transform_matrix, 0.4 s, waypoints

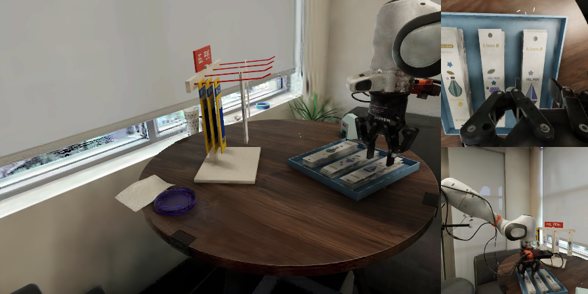R 494 -80 47, 0 0 -100, -97 25 0, 47. Camera 302 626 386, 67 -63 -39, -71 -70 -9
matrix: -0.253 -0.967 0.003 0.494 -0.967 0.253 -0.002 -0.080 0.001 -0.003 -1.000 0.047; gripper: 0.047

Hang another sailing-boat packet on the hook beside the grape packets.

matrix: -0.266 -0.964 0.002 0.495 -0.964 0.266 -0.002 -0.083 0.001 -0.003 -1.000 0.037
